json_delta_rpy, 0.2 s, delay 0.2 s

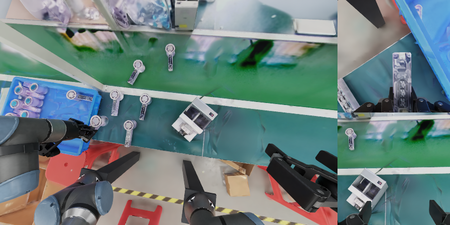R 379 -352 418, 47 1 -88, 1 -100 0, 88. L 318 280 121, 0 0 -100, 53 85 0, 26. Camera 387 -126 654, 13 8 -99, 15 -99 -7

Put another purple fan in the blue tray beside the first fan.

{"left": {"position": {"x": 16.5, "y": 20.7, "z": 1.1}, "rotation": {"roll": 0.3, "pitch": 0.2, "yaw": -7.9}, "grip": 0.00}}
